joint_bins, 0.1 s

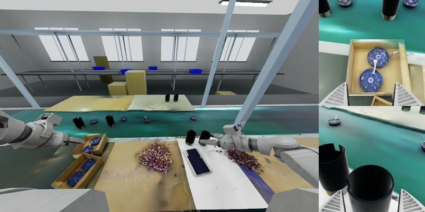R joints -102 -36 31 -125 20 -40 50, 319 -303 63, 65 49 -58, 60 -80 0, 87. L joints 149 59 -85 -128 -121 60 39, 208 496 146, 51 9 -86, 17 -98 0, 71. Base. Camera -121 26 574, 87 0 -49, 0 -100 0

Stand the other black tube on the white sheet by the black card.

126 128 129 127 128 128 129 188 128 128 128 128 128 128 128 156 128 128 128
